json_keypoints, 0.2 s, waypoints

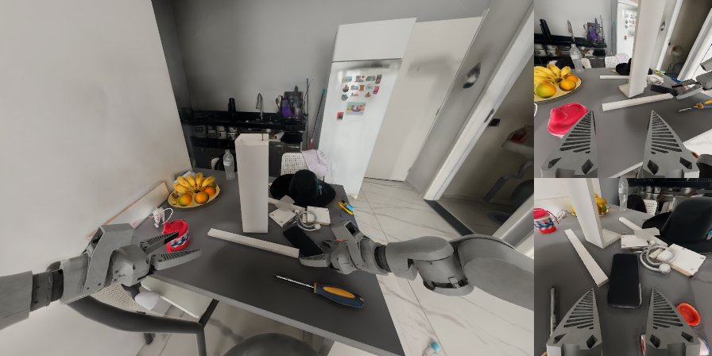R 420 -155 16, 58 43 -69, 59 -81 0, 119. L 373 277 118, 73 -52 -44, -56 -83 5, 119. Base. Camera 39 26 524, 89 -1 -46, 0 -100 0
{"right": {"points": [349.8, -206.7, 98.4, 378.6, -99.0, 15.9, 461.0, -210.9, 15.7]}, "left": {"points": [285.7, 339.8, 170.9, 334.3, 219.8, 121.3, 412.0, 334.6, 113.8]}, "base": [0.0, 0.0, 0.000]}

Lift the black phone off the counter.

{"right": {"points": [350.5, -206.8, 99.4, 393.5, -117.8, 17.1, 448.3, -192.4, 17.1]}, "left": {"points": [285.8, 340.0, 170.8, 334.4, 220.0, 121.2, 412.0, 334.9, 113.7]}, "base": [-0.1, 0.0, -0.001]}
